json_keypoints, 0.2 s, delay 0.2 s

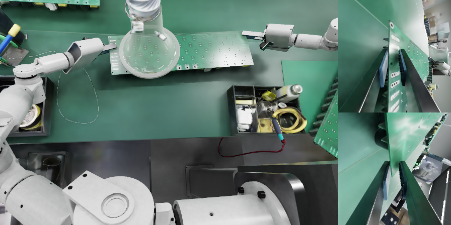R 637 -112 70, 44 75 -49, -5 57 82, 13. L 549 458 69, 56 -67 -49, 5 -56 83, 16. Camera 94 369 809, 25 -16 -96, -5 -99 15
{"right": {"points": [584.6, -202.2, 129.5, 638.0, -121.5, 56.7, 636.4, -102.8, 83.6]}, "left": {"points": [481.9, 538.4, 127.4, 550.0, 448.1, 83.4, 548.1, 468.0, 53.9]}}

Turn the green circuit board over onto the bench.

{"right": {"points": [581.2, -199.7, 131.7, 634.5, -115.3, 64.4, 633.4, -103.9, 80.8]}, "left": {"points": [482.2, 538.1, 127.4, 549.9, 452.2, 77.0, 548.8, 463.4, 60.4]}}
